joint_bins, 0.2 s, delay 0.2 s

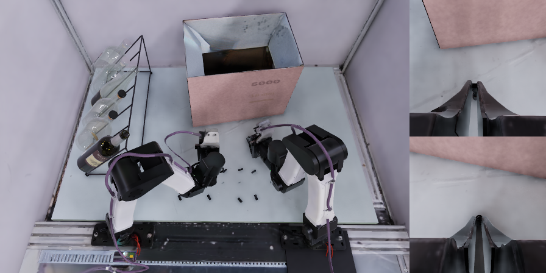R joints 26 116 20 82 0 1, 361 -128 21, 88 43 -22, 44 -90 -1, 8. L joints -59 112 40 53 -58 -17, 324 27 63, 99 0 -17, 0 -100 1, 6. Camera -183 9 954, 51 3 -86, 2 -100 -3

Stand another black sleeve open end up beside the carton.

128 128 128 128 128 128 0 128 128 128 128 128 128 0
